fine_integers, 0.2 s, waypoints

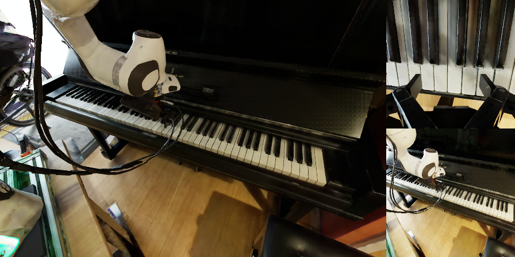R 468 89 14, -6 18 -98, 42 -89 -19, 88. Camera 271 -411 476, 43 56 -70, 76 -65 -5
46762,8877,1443,-28837,-6399,281,8840

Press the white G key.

44914,10461,1568,-28905,-6565,582,8840
